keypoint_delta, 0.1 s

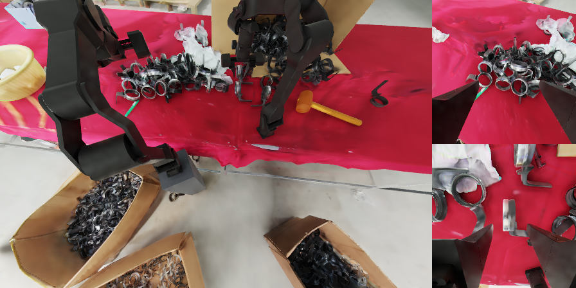R 117 433 565, 2 100 -2, 100 -2 4, 49. L -320 277 452, -28 66 70, 93 0 37, 86. Camera 546, 0 92 40, 100 0 0

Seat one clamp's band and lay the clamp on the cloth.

R500506499511500501488500500 L500500500
